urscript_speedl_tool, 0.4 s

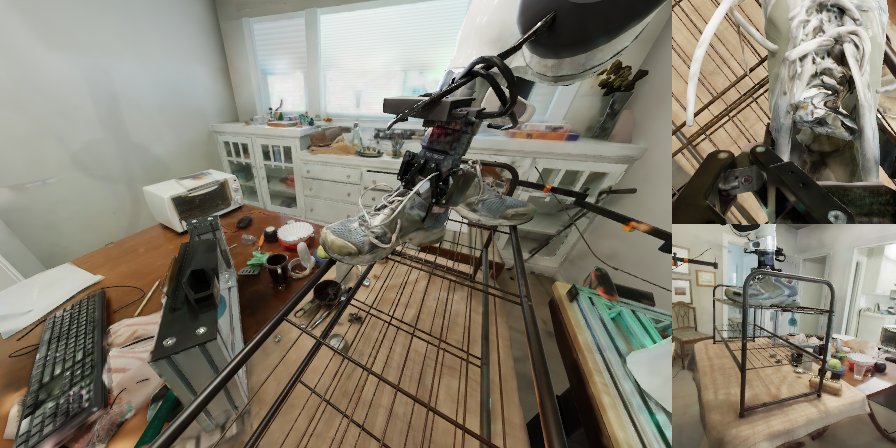R 148 188 358, -24 97 -8, -35 -1 94, 71. Camera 567, 0 51 86, 100 0 0

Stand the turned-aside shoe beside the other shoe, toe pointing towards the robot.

speedl(in_tool([0.011, 0.000, -0.039, 0.00, 0.00, 0.00]), a=5)
rq_move(167)
